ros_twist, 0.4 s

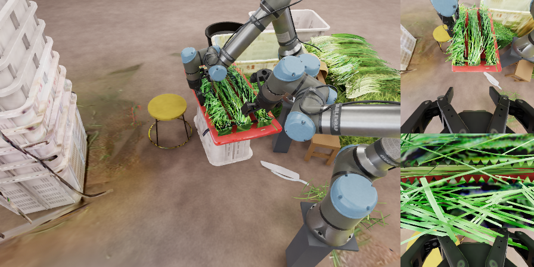R 528 -332 385, -20 -8 -98, -37 93 0, 88. L 268 17 623, 16 -40 -90, -93 -38 1, 88. Camera 406 787 1291, 8 -69 -72, -99 -11 0

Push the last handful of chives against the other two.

right_twist: {linear: {x: -0.078, y: -0.031, z: 0.000}, angular: {x: 0.00, y: 0.00, z: 0.00}}
right_gripper: {position: 0.088}
left_twist: {linear: {x: 0.000, y: 0.000, z: 0.000}, angular: {x: 0.00, y: 0.00, z: 0.00}}
left_gripper: {position: 0.088}
